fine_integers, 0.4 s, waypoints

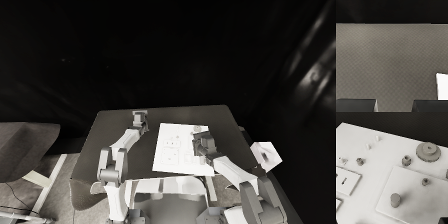R 370 -161 65, 75 19 -63, 24 -97 -2, 38. L 539 195 90, 79 1 -61, 2 -100 1, 7. Camera -58 20 865, 70 0 -72, -2 -100 -2
37037,-16077,6545,-27159,-3160,-12901,3777,53854,19479,8996,-28149,-339,-13855,727

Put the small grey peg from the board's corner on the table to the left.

37625,-16266,7302,-26892,-3149,-13798,3757,52152,25801,9017,-27685,-805,-14267,0
